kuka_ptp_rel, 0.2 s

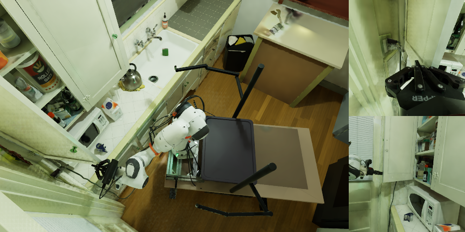R joints 0 -22 48 -141 -91 131 -53, 487 302 418, 97 -20 -14, -20 -98 3, 0. Camera -25 549 1644, 5 -46 -89, -99 -11 0

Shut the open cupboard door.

PTP_REL {A1 -0.58, A2 -4.01, A3 -4.91, A4 -3.98, A5 -3.11, A6 3.91, A7 1.32}
GRIP(0.1)
